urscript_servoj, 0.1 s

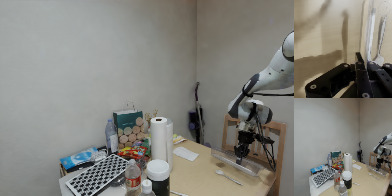R joints -44 42 2 -105 23 131 -52, 466 -337 58, 4 38 -92, 11 92 38, 3. Camera 175 471 539, 80 -58 -15, -59 -80 -4
servoj([-0.7653, 0.7286, 0.0381, -1.8314, 0.4019, 2.2837, -0.9096])
rq_move(246)

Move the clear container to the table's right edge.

servoj([-0.7008, 0.7300, -0.0217, -1.8184, 0.3055, 2.3768, -0.8907])
rq_move(254)
